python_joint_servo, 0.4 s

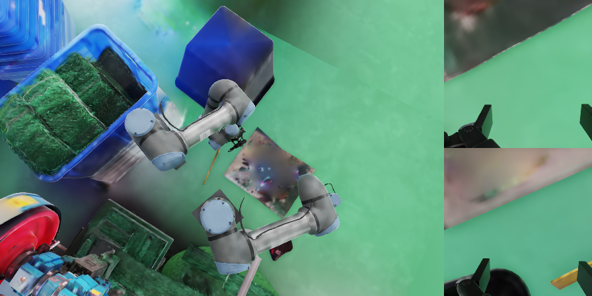R joints -271 -202 -87 27 89 98, -410 -82 103, -15 2 -99, 97 -17 -15, 87. L joints 69 -196 -58 -25 89 -99, -477 569 102, 17 -3 -99, -96 22 -17, 88. Camera -30 224 1959, -14 -16 -98, -76 64 0
right.servo_j([-4.738, -3.518, -1.515, 0.473, 1.553, 1.705])
right.gripper.move(0.087)
left.servo_j([1.201, -3.424, -1.019, -0.442, 1.546, -1.730])
left.gripper.move(0.088)

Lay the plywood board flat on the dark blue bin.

right.servo_j([-4.737, -3.586, -1.420, 0.461, 1.544, 1.727])
left.servo_j([1.204, -3.499, -0.926, -0.459, 1.546, -1.748])
